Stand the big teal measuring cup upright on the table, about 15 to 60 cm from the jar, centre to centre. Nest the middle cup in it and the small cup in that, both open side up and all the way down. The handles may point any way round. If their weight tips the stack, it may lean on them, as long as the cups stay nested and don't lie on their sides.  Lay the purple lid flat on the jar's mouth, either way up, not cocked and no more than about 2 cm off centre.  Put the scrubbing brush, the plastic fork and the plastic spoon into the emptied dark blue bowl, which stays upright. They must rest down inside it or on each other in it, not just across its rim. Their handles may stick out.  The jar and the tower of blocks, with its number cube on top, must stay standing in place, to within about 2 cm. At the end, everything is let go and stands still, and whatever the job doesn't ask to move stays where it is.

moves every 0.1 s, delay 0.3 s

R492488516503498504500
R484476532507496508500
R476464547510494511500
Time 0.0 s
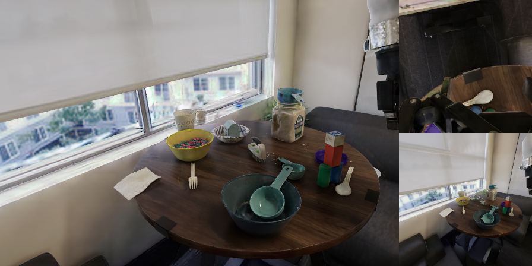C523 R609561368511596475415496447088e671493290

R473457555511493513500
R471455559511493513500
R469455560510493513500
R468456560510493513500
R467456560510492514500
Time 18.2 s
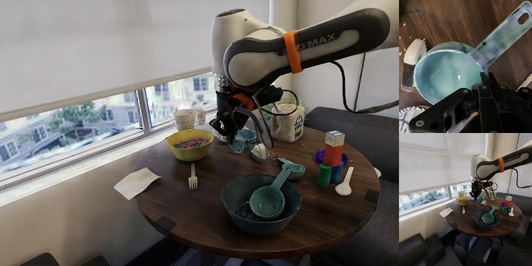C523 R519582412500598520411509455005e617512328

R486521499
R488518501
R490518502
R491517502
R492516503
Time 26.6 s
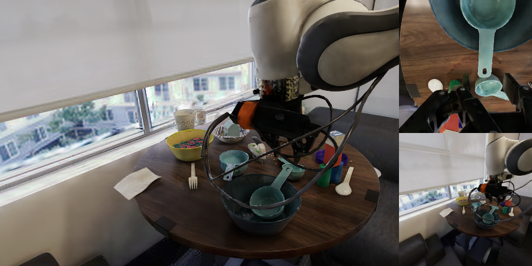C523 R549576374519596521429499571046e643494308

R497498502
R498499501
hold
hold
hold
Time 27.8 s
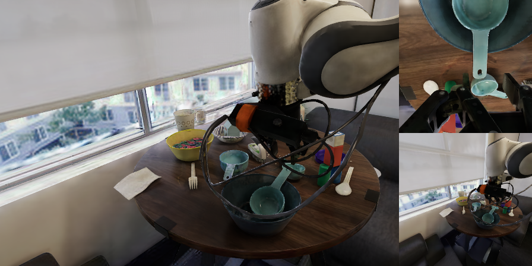C523 R548578376518595525430495571046e643494308

R502516507
R502515507
R501512507
R501511507
R500511507
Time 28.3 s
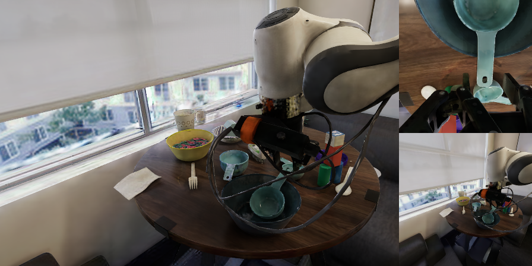C523 R550585377518595525430495571046e643494308

R501512507
R500509506
R500508506
R500507506
R499506506
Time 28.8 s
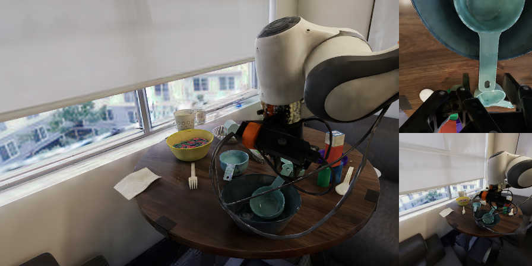C523 R550588378518595524430495571046e643495308

R499505506
R499504506
R499504506
R499503505
R499503505
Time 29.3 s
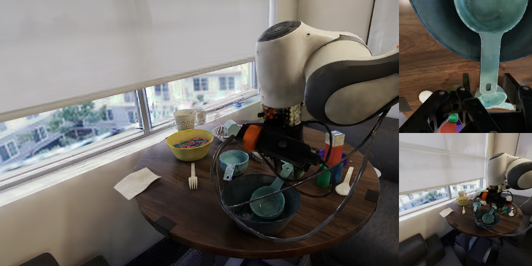C523 R551589378518595524430495571046e643495309

R498502503
R498500502
R498499501
R498498501
R498498500
R499498500
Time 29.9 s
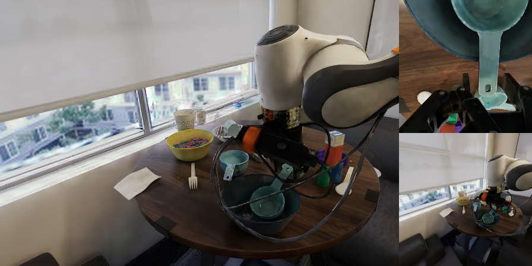C523 R551591379518595524431495572046e642495309

hold
hold
hold
hold
R501500499499500499460
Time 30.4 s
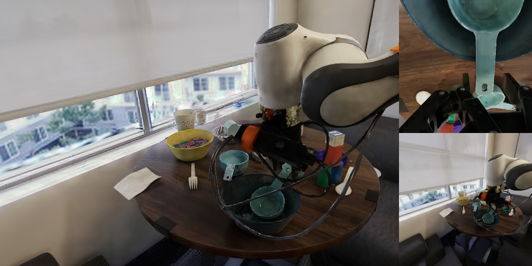C523 R550590380518595525431494572046e642495309

R501500499499500499460
R501500499499500499460
R501500499499500499467
R501500499499500500476
R501500499499499500478
R501500499499499500478
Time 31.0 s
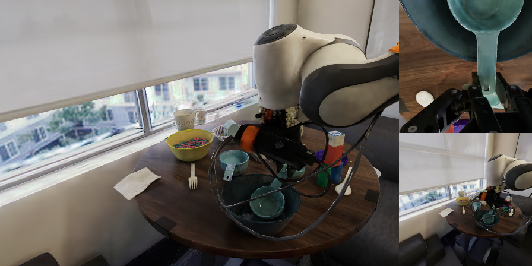C523 R550590380518595525431495572023e641495309

R500500499499500500478
R500500499
R500500499
hold
hold
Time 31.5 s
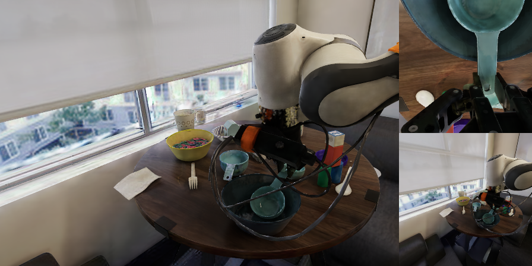C523 R550590380518595524430495572022e641495309

R500492499
R500484499
R499469499
R500458499
R500457498
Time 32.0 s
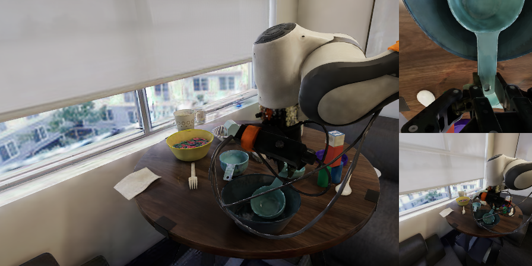C523 R551589379519595524431496572022e641495309

R501461498
R502475498
R502487499
R502495499
R502499499
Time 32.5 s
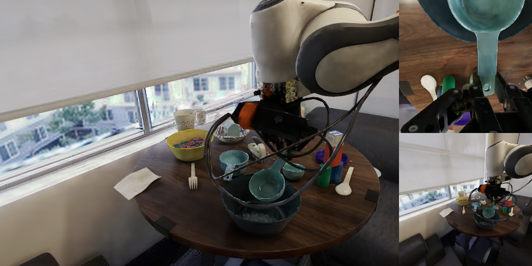C523 R550577380519595524431496572022e643495309

R502499499
R502499499
R502499499
R502499499
R502499499
R502499499
R502500499
R502500499
R502501499
R502501499
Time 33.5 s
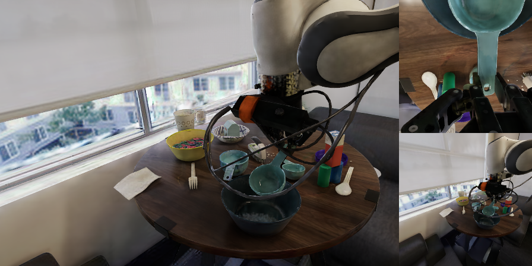C523 R550574379518595524431496572022e643494308

hold
hold
hold
hold
hold
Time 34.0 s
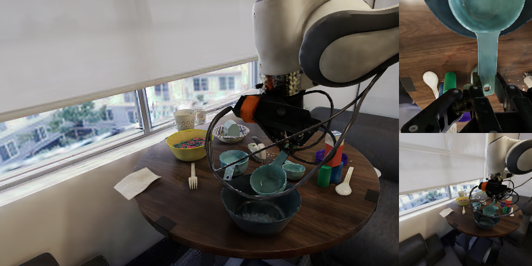C523 R551574379518595523431496572022e644494308

R495497510500499500490
R492494519
R486490532499496501490
R480487542499493502490
R477489543498492502490
R474492547498490502490
R471494549497489502490
R471495546498489502490
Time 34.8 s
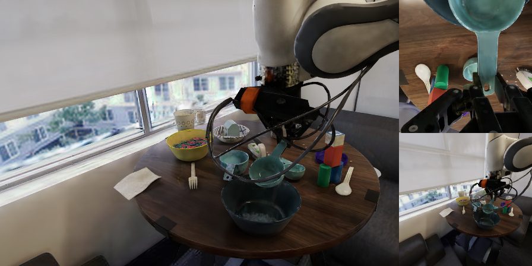C523 R550571386516596523428495569022e643495310

R470497549498488502490
R469499550498487502490
R471501547498488502490
R471505549499488503490
R470508551499488503490
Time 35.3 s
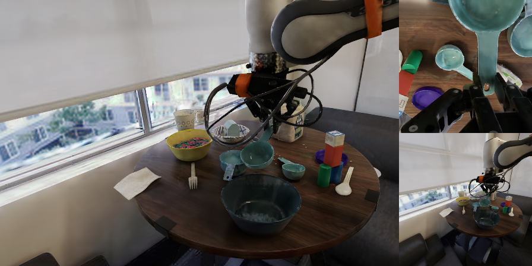C523 R545568400511597522419496559022e635498315

R471509547499488503490
R471512549500488502490
R471514547500488502490
R472515544500489502490
R475512534501491502490
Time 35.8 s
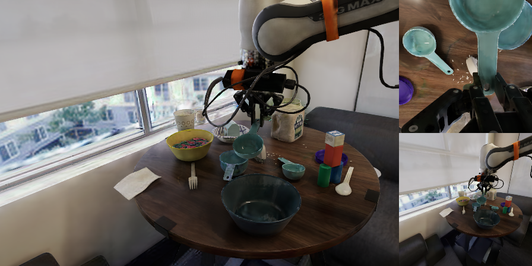C523 R539569415504598519412495547022e627504323

R477511529501493502490
R478509525501495502490
R480508522501496501490
R482508521501496501490
R484507516501497501490
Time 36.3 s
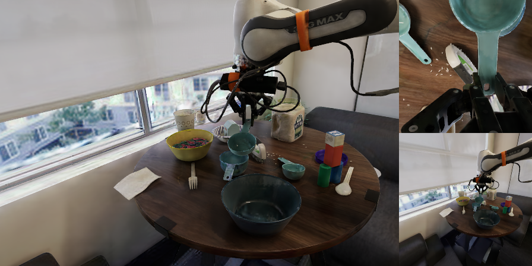C523 R535573427500598518408493538022e621510330

R486507514
R486507512
R486507513
R487507512
R488508512
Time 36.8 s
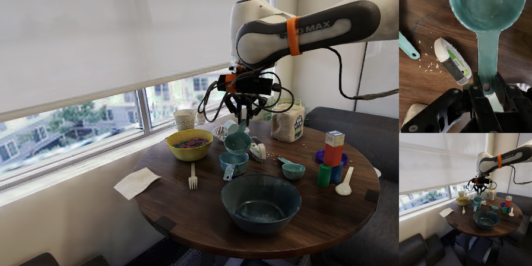C523 R533575432499598519407492536022e618514334

R488508510
R489506508
R490505506
R491504504
R492504503
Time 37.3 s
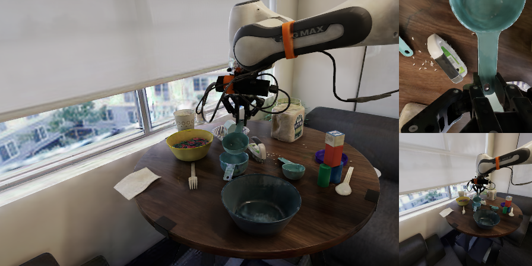C523 R531576435498598519407491536022e617516336

R493504502
R494503502
R496502502
R498501502
hold
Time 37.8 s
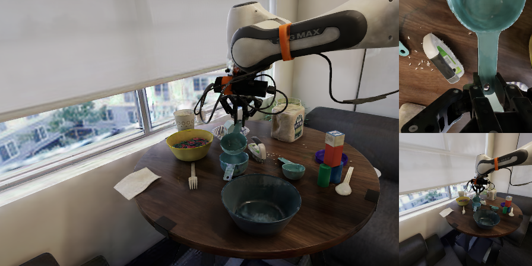C523 R530577435498598519407491535022e616518337

hold
hold
hold
hold
hold
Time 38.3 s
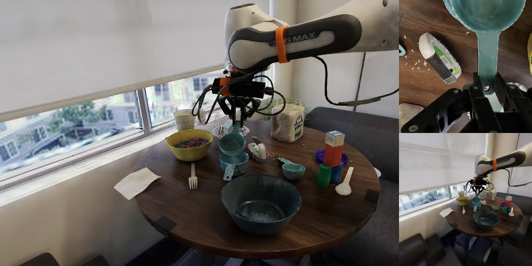C523 R529577436498598519407491534022e615520338

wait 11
R501505498
R501509498
R500517499
R498522500
R497523500
R496518500
R496515500
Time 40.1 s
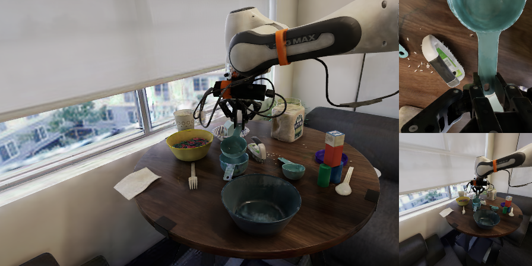C523 R530581436499598518407493535022e615520338

R496511501
R496509501
R496508501
R496508501
R495508501
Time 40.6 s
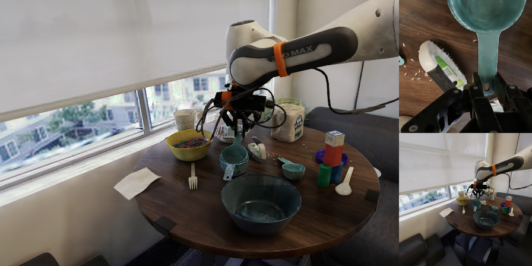C523 R530588436500598518406493534022e615519337

R495506501
R495504501
R495502501
R495500501
R495500501502500501517
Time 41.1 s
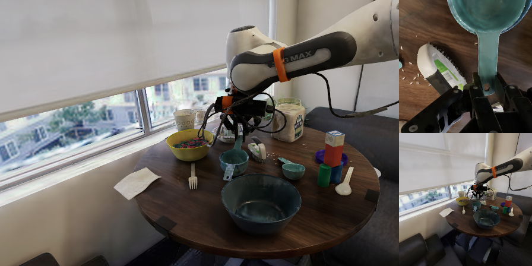C523 R530591435500598518406493534022e614519337

R495499501502500501517
R495499501502500501517
R496500502501500501509
R498500501
hold
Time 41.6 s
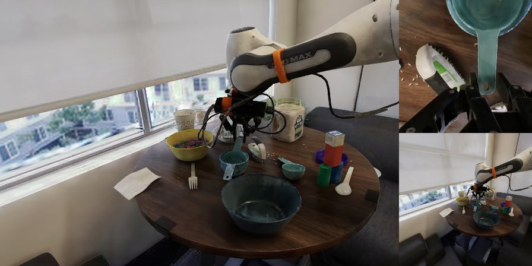C523 R530591435499598518406493534034e614519337

hold
hold
hold
hold
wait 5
R501493501
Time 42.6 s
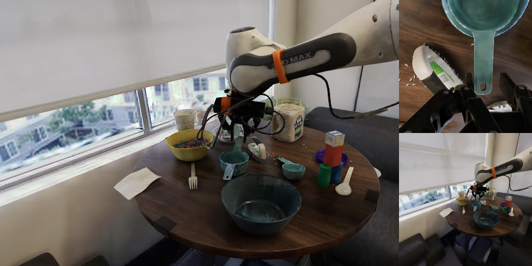C523 R529591436498598519406492534039e614519337

R501487501
R503468500499493499500
R506452499498485497500
R514455496497479495510
R522465495496476495510
R528483493495475495508
R530497492495475495500
R524504491496481495500
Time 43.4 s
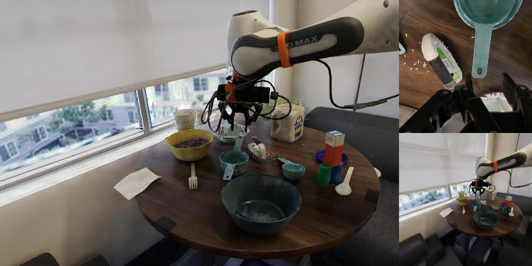C523 R530580435497598518403493522045e616518337

R522507490496483496500
R520507489496484497500
R519506490497485497500
R517505493497487498500
R514503495498490499500
